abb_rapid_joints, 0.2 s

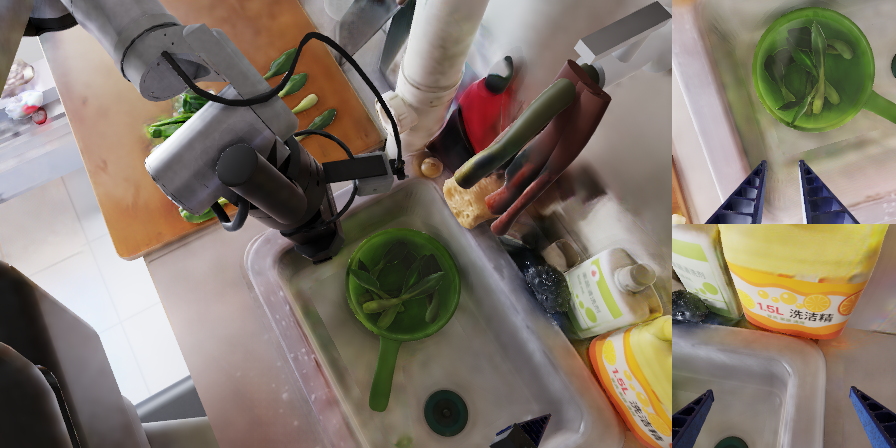R joints -10 -8 -6 -138 -15 87 -93, 437 -217 252, 80 13 -59, 17 -99 1, 103. L joints -66 75 -62 -137 64 72 22, 332 154 224, 34 -16 -93, -27 -96 7, 27. Camera 227 -32 854, 17 30 -94, 87 -49 0
T_ROB_R: MoveAbsJ [-10.4,-8.4,-5.9,-138.3,-14.7,87.0,-93.0], vmax, fine, tool0;
T_ROB_R: g_MoveTo 103.4;
T_ROB_L: MoveAbsJ [-65.9,75.1,-62.4,-136.7,63.6,72.2,21.9], vmax, fine, tool0;
T_ROB_L: g_MoveTo 26.7;

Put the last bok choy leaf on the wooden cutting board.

T_ROB_L: MoveAbsJ [-66.0,73.5,-63.4,-135.4,62.6,72.2,20.7], vmax, fine, tool0;
T_ROB_L: g_MoveTo 27.0;
